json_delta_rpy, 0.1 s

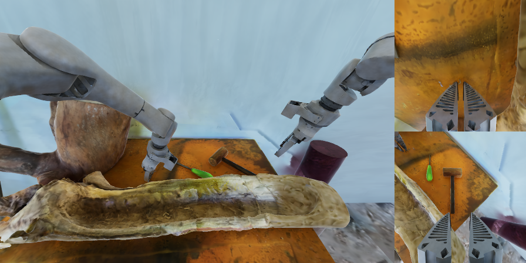R 380 -343 206, 30 17 -94, 74 -66 12, 59. L 390 261 18, 10 37 -93, -97 26 0, 15. Base. Camera -117 24 581, 87 -1 -50, -1 -100 1

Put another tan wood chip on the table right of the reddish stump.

{"left": {"position": {"x": -0.4, "y": 0.3, "z": -0.1}, "rotation": {"roll": -0.1, "pitch": 0.0, "yaw": 0.3}, "grip": 0.08}}
